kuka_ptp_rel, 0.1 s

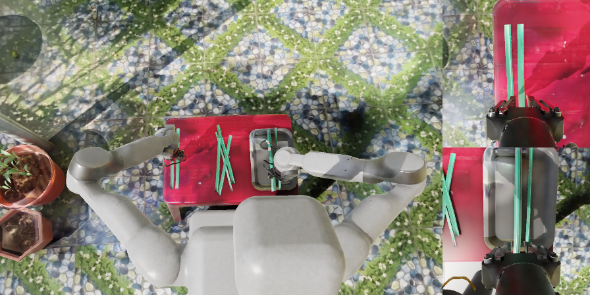R joints 13 40 -83 112 144 -20 60, 320 -171 88, -1 0 -100, 4 -100 0, 28. L joints -18 -46 95 -84 -139 30 -36, 424 272 17, 0 -1 -100, 1 -100 1, 23. Camera 47 56 1433, 29 0 -96, -2 -100 -1

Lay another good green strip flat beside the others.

R: GRIP(28.2)
L: PTP_REL {A1 -0.99, A2 0.44, A3 -0.06, A4 -1.38, A5 -0.95, A6 0.07, A7 -1.36}
L: GRIP(23.6)
